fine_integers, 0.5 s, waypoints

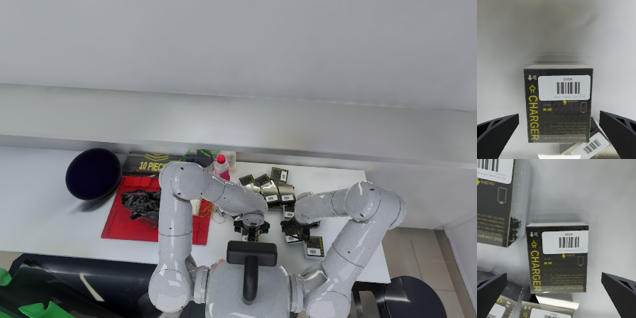R 301 -213 85, -1 -1 -100, -20 98 0, 90. L 266 -10 99, 0 -1 -100, -1 100 -1, 88. Camera -94 30 1226, 55 3 -84, 8 -100 1
30127,-21340,8459,3148,-31187,74,8953,26574,-1036,9877,-209,31375,-103,8839

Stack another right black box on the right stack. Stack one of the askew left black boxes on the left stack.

30384,-20927,8258,3252,-31218,57,8942,33357,1945,8805,-9091,29938,-130,8980
